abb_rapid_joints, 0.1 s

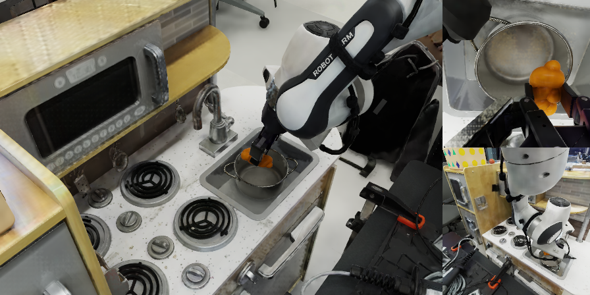R joints -35 61 17 -103 -17 171 -21, 624 -160 112, 23 12 -97, -16 98 8, 36. Camera 241 400 804, 47 -53 -70, -75 -67 0
MoveAbsJ [-35.4,60.8,16.7,-103.1,-16.8,171.4,-20.9], vmax, fine, tool0;
g_MoveTo 35.6;

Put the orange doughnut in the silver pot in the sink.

MoveAbsJ [-35.8,61.5,17.2,-102.1,-17.2,170.8,-22.0], vmax, fine, tool0;
g_MoveTo 0.0;
